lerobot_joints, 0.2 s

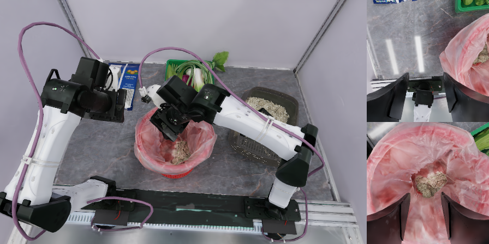R joints 63 104 107 -58 0 1, 194 83 238, 24 51 -83, 89 -46 -2, 55. L joints -12 64 83 -78 -5 -7, 207 267 276, 52 -3 -86, -8 -100 -1, 62. Camera -150 32 848, 52 1 -85, 5 -100 2
{"right_j1.pos": 63.1, "right_j2.pos": 103.9, "right_j3.pos": 106.8, "right_j4.pos": -58.1, "right_j5.pos": -0.3, "right_j6.pos": 0.6, "right_grip.pos": 68, "left_j1.pos": -11.9, "left_j2.pos": 64.1, "left_j3.pos": 83.4, "left_j4.pos": -78.2, "left_j5.pos": -4.9, "left_j6.pos": -6.8, "left_grip.pos": 77}

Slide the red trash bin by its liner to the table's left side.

{"right_j1.pos": 57.3, "right_j2.pos": 106.3, "right_j3.pos": 123.1, "right_j4.pos": -77.4, "right_j5.pos": -2.8, "right_j6.pos": -5.2, "right_grip.pos": 69, "left_j1.pos": -12.9, "left_j2.pos": 64.1, "left_j3.pos": 83.4, "left_j4.pos": -78.3, "left_j5.pos": -5.3, "left_j6.pos": -7.7, "left_grip.pos": 77}
